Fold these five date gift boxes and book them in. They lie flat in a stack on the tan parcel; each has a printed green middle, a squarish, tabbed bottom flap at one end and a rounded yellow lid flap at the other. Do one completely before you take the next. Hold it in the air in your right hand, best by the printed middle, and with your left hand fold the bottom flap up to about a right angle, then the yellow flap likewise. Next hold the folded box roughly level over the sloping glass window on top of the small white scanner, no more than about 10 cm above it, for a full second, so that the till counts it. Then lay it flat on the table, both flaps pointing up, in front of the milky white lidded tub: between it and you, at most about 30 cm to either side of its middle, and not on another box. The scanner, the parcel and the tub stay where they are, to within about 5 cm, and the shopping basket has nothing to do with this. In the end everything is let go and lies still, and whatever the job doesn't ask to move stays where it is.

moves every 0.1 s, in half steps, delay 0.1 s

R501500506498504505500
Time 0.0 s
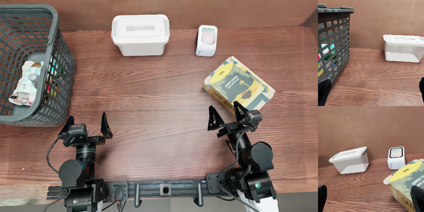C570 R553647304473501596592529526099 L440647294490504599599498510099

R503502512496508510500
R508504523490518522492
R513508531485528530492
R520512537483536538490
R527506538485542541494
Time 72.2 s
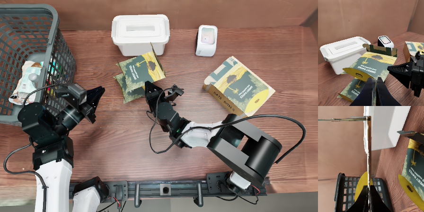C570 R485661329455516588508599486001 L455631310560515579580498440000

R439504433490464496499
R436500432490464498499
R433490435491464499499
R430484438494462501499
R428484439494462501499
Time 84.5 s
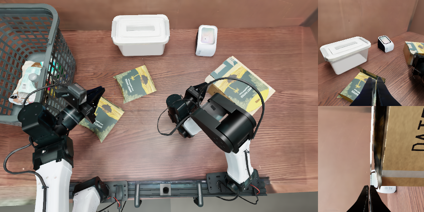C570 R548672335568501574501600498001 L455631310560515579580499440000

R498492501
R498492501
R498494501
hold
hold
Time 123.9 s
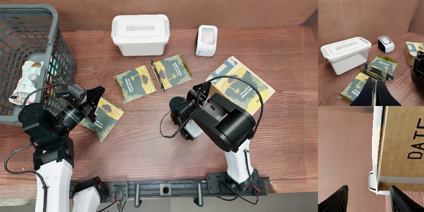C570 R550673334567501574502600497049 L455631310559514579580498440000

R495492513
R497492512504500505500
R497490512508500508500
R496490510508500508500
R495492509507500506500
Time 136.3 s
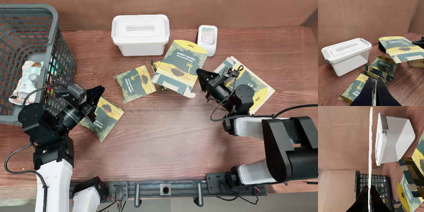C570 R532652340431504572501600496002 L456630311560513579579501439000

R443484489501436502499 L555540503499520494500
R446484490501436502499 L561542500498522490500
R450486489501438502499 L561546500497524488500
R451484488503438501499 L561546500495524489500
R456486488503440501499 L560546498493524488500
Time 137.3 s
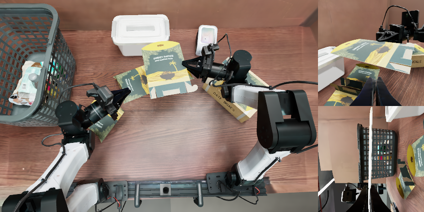C570 R519647343402501521501600499002 L476641313579502561561503421000

R482498488498476501499 L524522496493510494500
R483496490501478502499 L522518495494508496500
R481498491501478502499 L521518493494508496500
R479498492498480501499 L521518493494510496500
R478498490498480501499 L520518496494510496500
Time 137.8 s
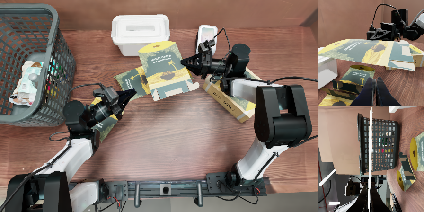C570 R518646343401500512500600498002 L479643313582501558558501418000

R478498490500480500499 L520518496494508496500
R483500492500484500499 L516512496497506497500
R487500490503488501499 L511508495497504497500
R489500489503490501499 L507506495495504498500
R488502492498492501499 L507508495495502498500
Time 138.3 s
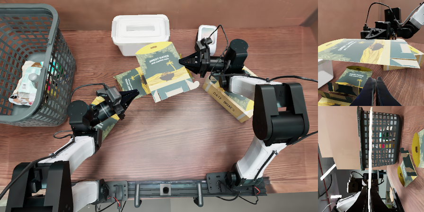C570 R516645343400500505500600499002 L481644313583500556556501417000

R488504492497494499499 L507508495
R489502494498494501499 L507508495
R491500493 L505506496
R496500495 L501504497
R497504499493498499499
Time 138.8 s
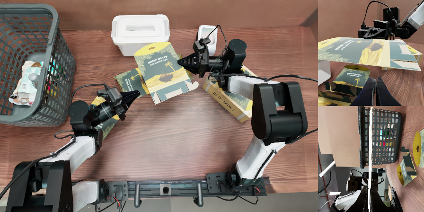C570 R515645342400500503500600500002 L482645313584501555555499416000

hold
hold
R500494500507500501499
R500494500
hold
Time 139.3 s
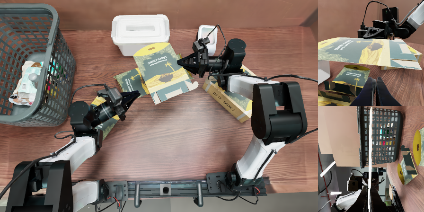C570 R515645343400500502500600501002 L482645312584501555555498416000

R501506497493500499499
R501506497
R500498500
R500496500
R500496500
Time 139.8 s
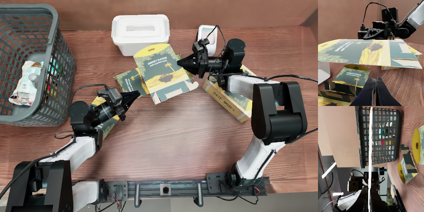C570 R515646342400500502500600496002 L482645312584501555555498416000

R500496500
R500496500
R500496500
R500496500
R500496500
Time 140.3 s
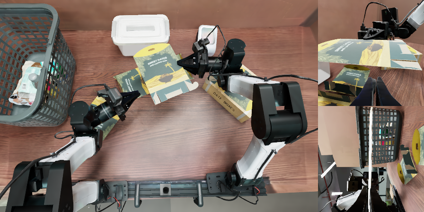C570 R515646342400501502500600497002 L482645312584501555555498416000

R500496500
R500496500
R500496500 L510512493500504500500
R500496500 L522524484500508500500
R500496500 L539540475498514501500
R500496500 L550546470498516501500
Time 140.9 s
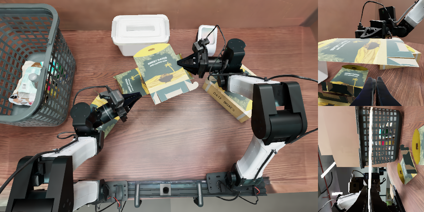C570 R515646342400501502500600497002 L485648310586500552552499414000

R500496500 L564534477498516501500
L571522487496514502500
L569500499500512500500
L563484510504506500500
L539460520506500499500
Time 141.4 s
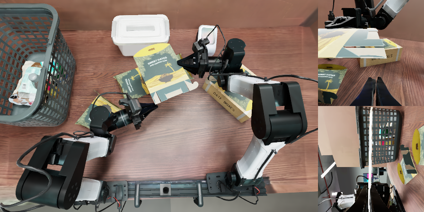C570 R515646343400501502500600497002 L500654304593502538538496408000

L519444520506496499500
L503426523510494498500
L500414522514496498500
L497422528514496496500
L494428533514496496500
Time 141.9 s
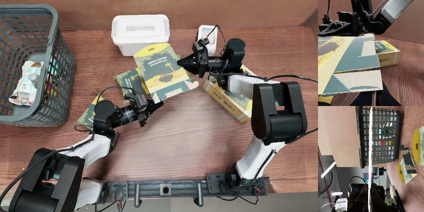C570 R515646342400501502500600498002 L502648306593504538538494408000

L491434536512496497500
L487436536510498498500
L483442536512496497500
L485450530512498497500
L489460520510500498500
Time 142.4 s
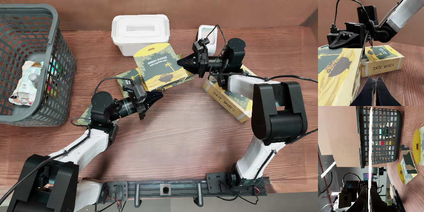C570 R515646342400501502500600498002 L501642311592503539539495408000

L491466515508500499500
L492470512508500499500
L494472511508498499500
L494470511508498499500
L492470512508498499500
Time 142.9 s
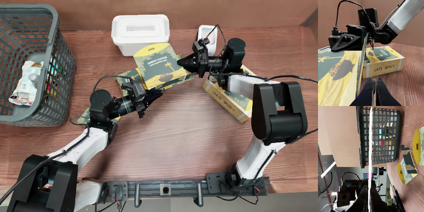C570 R515646342400501502500600498002 L501641311592503539539496408000

L493474509508498499500
L495480504506500499500
L498488501
L499492503
hold
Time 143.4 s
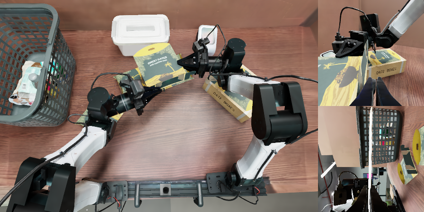C570 R515646343400501502500600498002 L500638312592501539539498408000

hold
hold
hold
L483504490
L467506479
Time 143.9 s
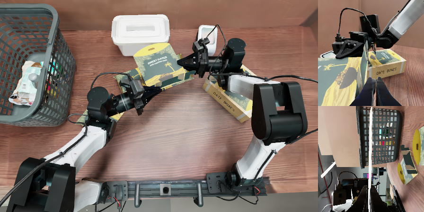C570 R515646343400501502500600498002 L500638313592501539539498408000

L450514465
L441530449494504502500
L442546466492508506500
L447552488492512506500
L461558516492514506500
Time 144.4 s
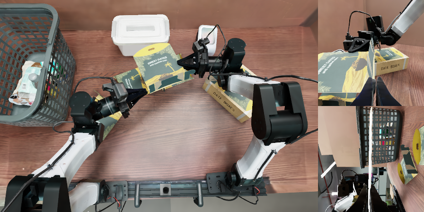C570 R515646342400500502500600498002 L487638310591501543543501409000

L472562540492516506500
L486542534497514503500
L487538536500514504500
L484542544497514503500
L486536539499510503500
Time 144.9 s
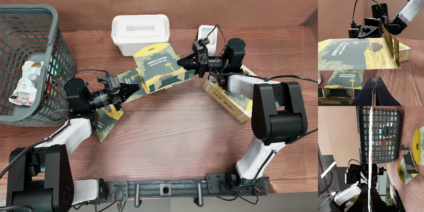C570 R515646342400500502500600498002 L480646321593506537537498407000

L485540541502510504500
L485544547499512503500
L487540540499510503500
L494540542500512504500
L499536553502516504500
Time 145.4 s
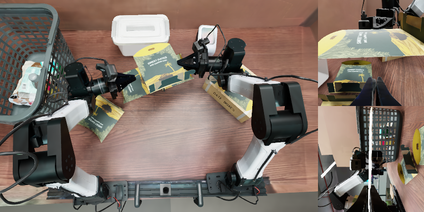C570 R515646342400500502500600498002 L477651330594509534534496406000

L501530543506514504500
L511530545508516503500
L522528552505520502500
L536526565505524502500
L548524562506526504500
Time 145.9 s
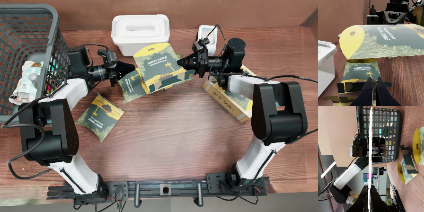C570 R515646342400500502500600498002 L476654344595513527528494404000

L562518558510528502500
L565516557514528503500
L557504543511524500500
L547494530510520498500
L535478511507514497500
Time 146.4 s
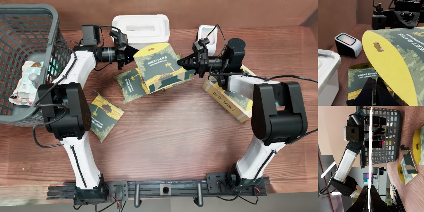C570 R515646342400500502500600498002 L484651358598516514515496401000

L528472499505512496500
L527474486500510496500
L528476484500508496500
L531480476498508494500
L534472468496508495500
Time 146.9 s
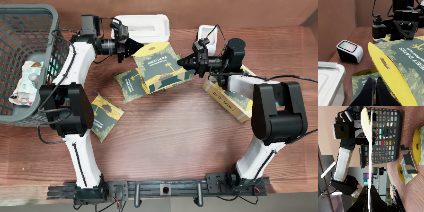C570 R515646342400500502500600498002 L485645359598516513513500401000

L534476462494508496500
L532484463494508496500
L529496470494506496500
L525504476491506495500
L523506477490506496500
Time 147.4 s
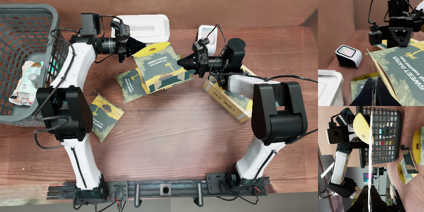C570 R515646342400500502500600498002 L487641356598516513512503401000

L522504480490506496500
L522504480492506497500
L522504480492506497500
L519502483494506496500
L512498488497504497500
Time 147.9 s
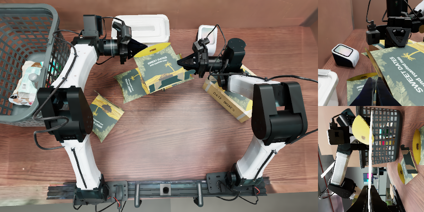C570 R515646342400500502500600498002 L488642355598516511511499401000

L504496494
L501496497
hold
hold
hold
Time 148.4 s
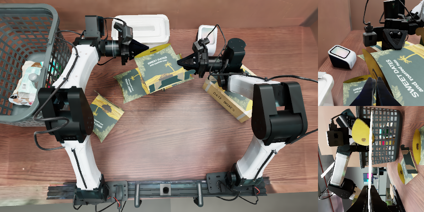C570 R515646342400500502500600498002 L489642353598514510510498401000

hold
L484494504500494500500
L469488509500490500500
L447478507497480499500
L428474509496470502500
R504500505500508500499 L419478489489462500500
R509500511500516500499 L423486472485458500500
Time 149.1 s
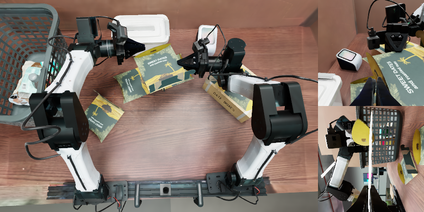C570 R515646342400500502500600498002 L483636352597512520519507402000

R518504523500532500499 L437498455478458500500
R527508532496546500499 L443506453476458499500
R532510541493554499499 L444510454480456500500
R537508547495558498499 L442510455483454501500
R542506552497562499499 L442510455485454500500
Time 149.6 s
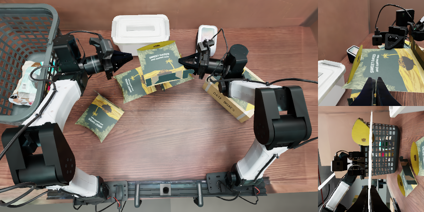C570 R517645346403501523501600499002 L474633337591512539539503408000

R547508554499564498499 L441506458487454501500
R548510556497564499499 L440508460489454500500
R548510556497564499499 L438508461491454499500
R549510553499564498499 L437508459491454499500
R550512551499564498499 L439508459491454499500
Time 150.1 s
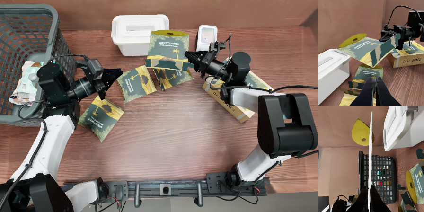C570 R524646355418502557502600499002 L467631322581512558558501419000

R548514547499564498499 L438506457491454499500
R551516548497564499499 L438508457491454499500
R555518548497564499499 L439510465491458499500
R559520547497564499499 L444512471491460499500
R563526545497566499499 L455516491491470499500
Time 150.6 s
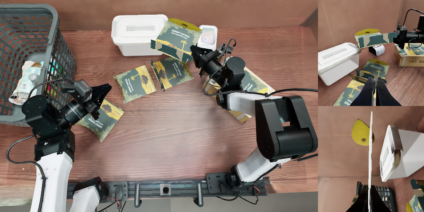C570 R530647362440503580503600498002 L460628310568512572573501431000

R564534544497566497499 L465518509491478499500
R568546543495566498499 L470522517490484498500
R572558546492566497499 L473524518490484498500
R572562547490566498499 L473522518490486498500
R571552550495564498499 L473518518491486499500
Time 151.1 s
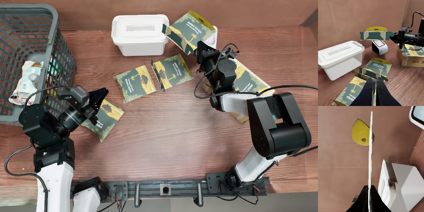C570 R540652370477505597504600495002 L458629308564512576577501436000

R569540551497564499499 L478514516494488501500
R567540545497560499499 L485508511496492500500
R553536532497548499499 L492502506
R548536525497542499499 L497502503
R542536523497538499499
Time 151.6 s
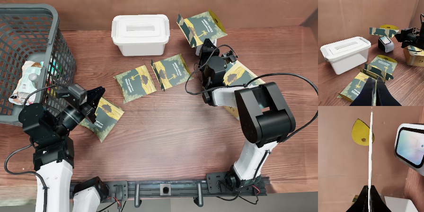C570 R548656377505505600503600495002 L455631310559515579580499440000

R535536522496534500499
R532536519496528500499
R526532515496524500499
R523534514495522498499
R521536515495520498499
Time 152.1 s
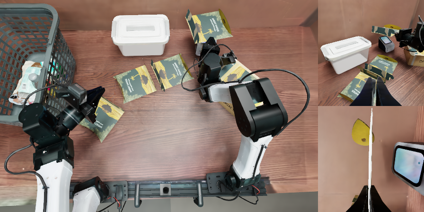C570 R553657380522505597502600495002 L455631310559515579580498441000

R521538515495520498499
R518538512495518498499
R514534507495514498499
R509530505495508498499
R506528504493506499499
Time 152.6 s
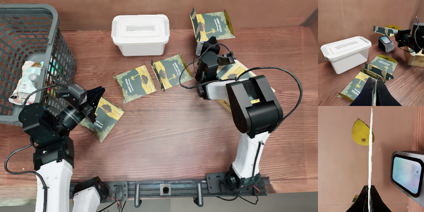C570 R556659382530505595502600495002 L455631310559515579580498441000

R504528505493504499499
R504526505
R502522506
R501516502
R501508502
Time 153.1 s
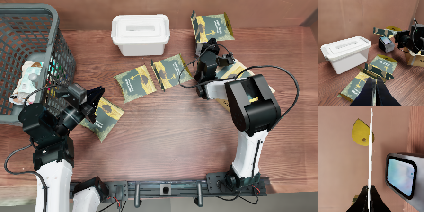C570 R556662382532507594502600492002 L455631310559515579580498441000

hold
hold
hold
hold
hold
hold
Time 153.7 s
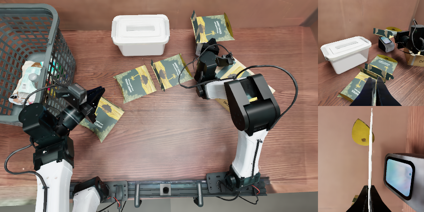C570 R556662382532507594502600492002 L455631310559515579580498441000

hold
R495494483497496499499
R488488466495490498499
R479478440492484497499
R472458423492478497499
R464444420497472497499
R461448419497470497499
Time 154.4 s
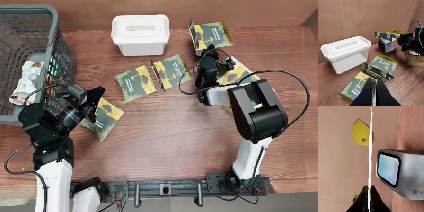C570 R554662374528513595505599485002 L455631310559515579580498440000

R456470417493470494499
R453482416493468494499
R450490417493468494499
R450496417494468496499
R448500418496468495499
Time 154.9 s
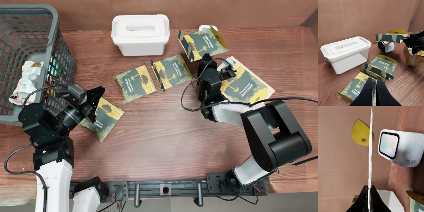C570 R545658359511517598509598482002 L455631310559515579580498440000

R448502418496468495499
R448504418496468495499
R450504417496470495499
R451506416496470495499
R453508416496470495499
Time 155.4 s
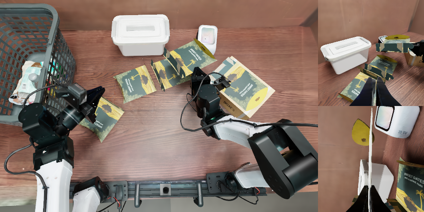C570 R534659344493521597514597480002 L455631310559515579580498440000

R454508417496470495499
R454508417496470495499
R456510417496470495499
R458510416496472495499
R458512418496472495499
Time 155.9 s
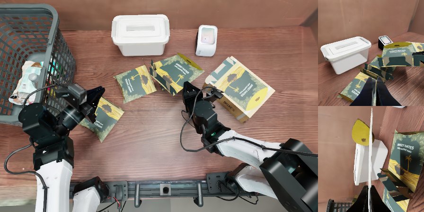C570 R522661327473526593521596479001 L455631310559515579580498440000

R458512418496472495499
R461514419496474495499
R463514418498474494499
R466514421498476496499
R472516423497478497499
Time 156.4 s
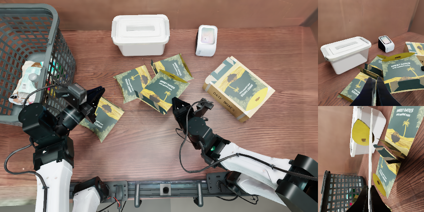C570 R510662311456529585528594482002 L455631310559515579580498440000

R472516425496478495499
R472516425496480495499
R473514427498480496499
R476518428498480496499
R480528437498484496499
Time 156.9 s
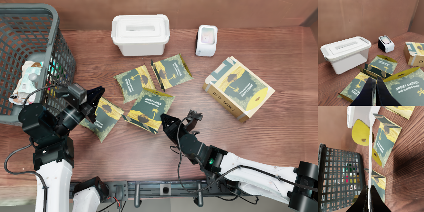C570 R499664296441533574534593485002 L455631310559515579580498440000

R481538445498486494499
R489556463498492494499
R498564479498496494499
R509556490498500494499
R515550494498502494499
